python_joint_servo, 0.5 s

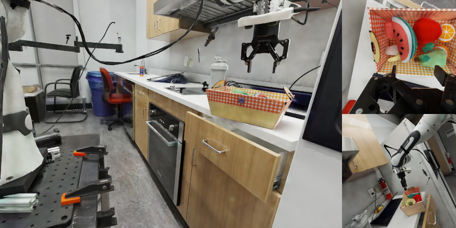R joints -2 30 1 -80 1 119 -30, 746 -12 373, 14 2 -99, -48 88 -6, 77. Camera 222 -464 378, 37 89 -28, 93 -37 6
arm.servo_j([-0.038, 0.530, 0.021, -1.395, 0.009, 2.074, -0.525])
arm.gripper.move(0.077)

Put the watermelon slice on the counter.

arm.servo_j([-0.018, 0.539, -0.002, -1.578, -0.065, 2.322, -0.556])
